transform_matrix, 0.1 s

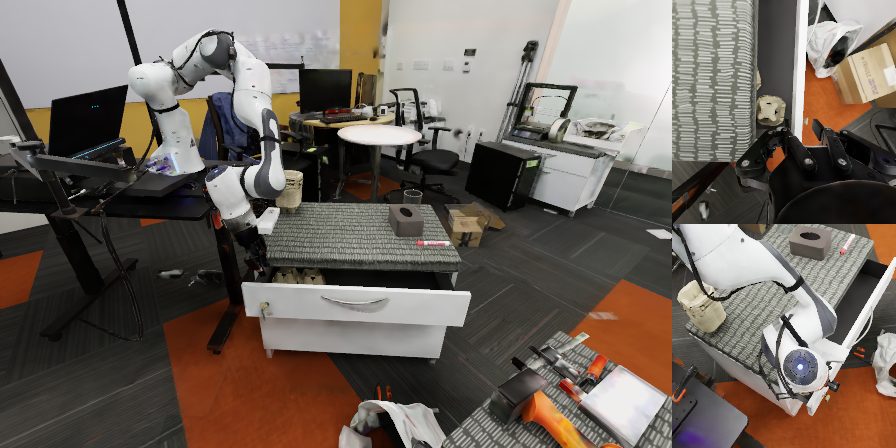R 449 -329 12, 27 6 -96, 16 -99 -2, 46. Camera 817 -1062 598, -15 87 -47, 99 17 0
matrix: 0.950 0.155 0.270 0.449 0.143 -0.988 0.062 -0.329 0.276 -0.020 -0.961 0.012; gripper: 0.046

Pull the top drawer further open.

matrix: 0.956 0.119 0.266 0.450 0.116 -0.993 0.027 -0.336 0.268 0.005 -0.963 -0.033
